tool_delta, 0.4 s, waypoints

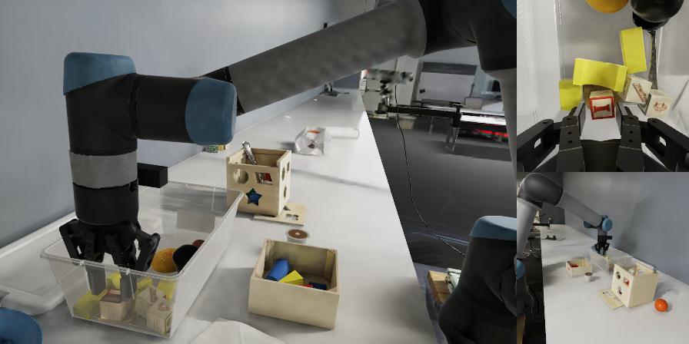R -181 300 406, 0 100 0, 98 0 -21, 36. Camera 361, 2 29 96, 100 -7 0

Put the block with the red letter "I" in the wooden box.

R500502513499500500501
